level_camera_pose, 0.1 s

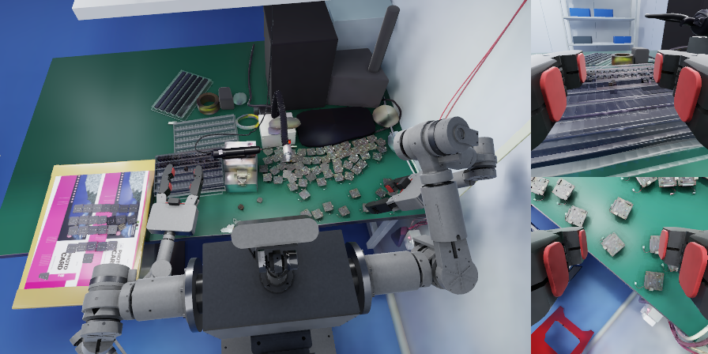R 431 1174 574, -31 90 30, 71 1 70, 106. L -372 1170 712, 7 3 100, 100 5 -8, 106. Camera 1284, -2 87 50, 100 2 0
R608793393469590530571501570106 L407793428507503600600505492106

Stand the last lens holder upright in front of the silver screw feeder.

R608793393470590530571501570106 L407793428508504600600505492106
